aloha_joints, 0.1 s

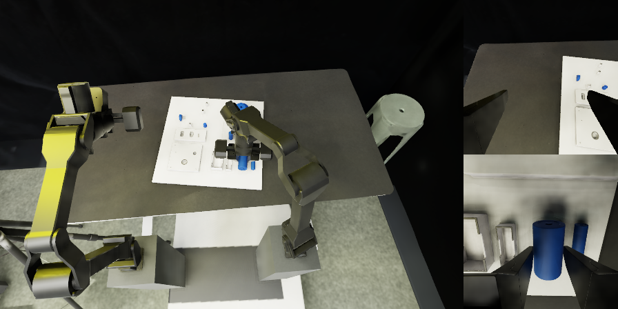R joints 25 104 72 -58 0 32, 295 -116 39, 0 0 -100, -13 -99 0, 30. L joints -1 70 73 -44 0 1, 352 246 265, 75 -1 -66, -2 -100 -1, 86. Camera -115 -49 865, 47 -3 -88, -8 -100 0
[-0.015, 1.223, 1.273, -0.771, 0.004, 0.010, 1.00, 0.433, 1.818, 1.259, -1.006, 0.003, 0.556, 0.35]

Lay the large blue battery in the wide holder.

[-0.015, 1.223, 1.273, -0.771, 0.004, 0.010, 1.00, 0.457, 1.818, 1.346, -1.097, 0.003, 0.581, 0.23]
